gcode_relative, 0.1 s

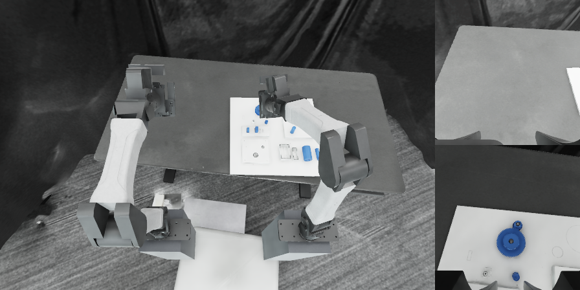R 428 -134 82, 65 5 -76, 10 -100 1, 34. L 342 248 229, 75 -1 -66, -2 -100 -1, 74. Camera -131 50 871, 47 1 -88, 1 -100 -1

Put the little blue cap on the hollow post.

T1 G91 G1 X1.9 Y-2.6 Z-2.7 A-0.1 B1.5 C1.0 S34.8
T2 G91 G1 X0.0 Y0.0 Z0.0 A0.0 B0.0 C0.0 S74.0
